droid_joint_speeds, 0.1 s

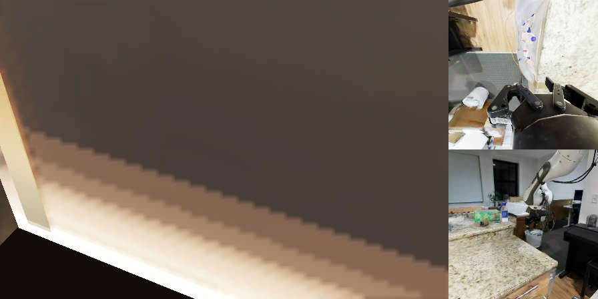R joints 0 18 -11 -119 11 149 -17, 635 -110 116, 24 -1 -97, 0 100 -1, 65. Camera 129 945 849, 31 -68 -66, -91 -41 0

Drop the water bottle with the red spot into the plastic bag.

[-0.01, -0.03, 0.00, 0.02, 0.00, -0.05, -0.01, 0.24]
